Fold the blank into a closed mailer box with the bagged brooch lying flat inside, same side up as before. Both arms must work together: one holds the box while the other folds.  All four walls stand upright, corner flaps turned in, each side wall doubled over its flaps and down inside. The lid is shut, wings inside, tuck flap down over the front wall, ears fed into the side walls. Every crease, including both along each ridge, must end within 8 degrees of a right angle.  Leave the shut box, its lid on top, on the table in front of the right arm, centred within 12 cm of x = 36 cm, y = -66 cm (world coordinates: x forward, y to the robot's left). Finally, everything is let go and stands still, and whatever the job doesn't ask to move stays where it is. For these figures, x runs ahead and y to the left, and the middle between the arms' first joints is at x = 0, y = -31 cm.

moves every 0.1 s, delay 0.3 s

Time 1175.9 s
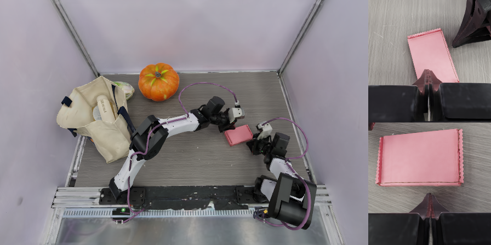C560 R579730357464554576593515533000 L563713369589546505505500400000

L499510498
L499510498
L499509499
L499508499
L500504498
hold
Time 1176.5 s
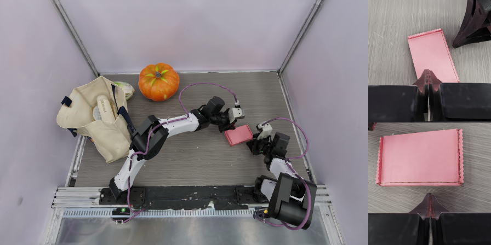C560 R579730357464554576593515533000 L563714369588546505505500400000

hold
hold
L498491499
L496482499500498501500
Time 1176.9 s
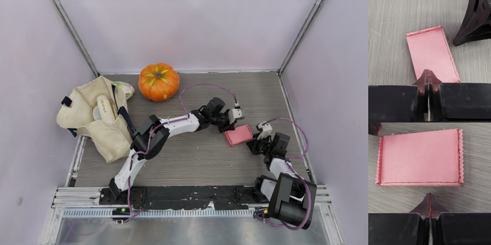C560 R579730357464554576593515533000 L563715369588547504505499400000

L495474498
L493466498500497502500
L485462496501493502500
L477459493502489503500
L469461489503485504500
L464469485502484506500
L463480484501483507500
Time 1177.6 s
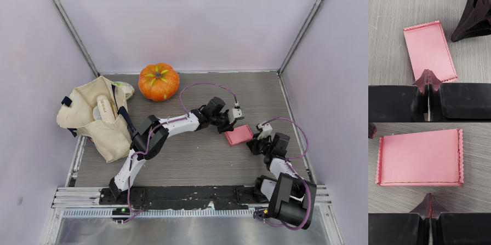C560 R579730357464554576593515533000 L560714368586551505508496400000

L462488486500483508500
L460497487499484509500
L459499487499485508500
L461500487500487507500
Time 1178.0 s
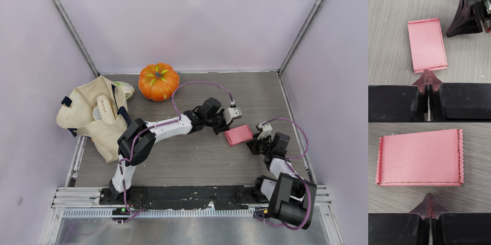C560 R579730357464554576593515533000 L551706363583554516521498402000

L465500488500489505500
L471497491501491504500
L479496495501493503500
L482495496502494502500
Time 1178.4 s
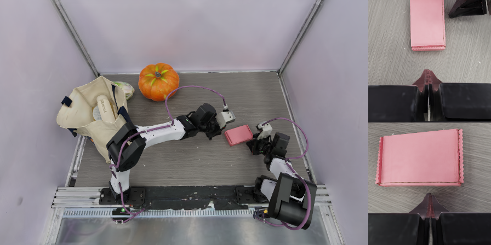C560 R579730357464554576593515533000 L542708359577560523531498405000

L483495495502494502500
L482496494502495502500
L483494495502495502500
L484493496502495501500
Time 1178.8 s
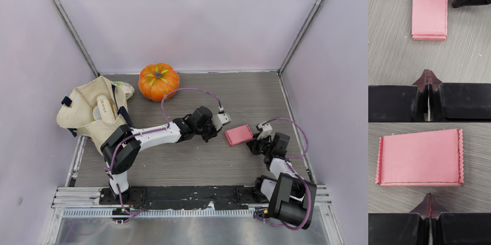C560 R579730357464554576593515533000 L538709357574562526535498406000

L484494496502495501500
L484495495502495502500
L488494497502496501500
L491493498502497501500
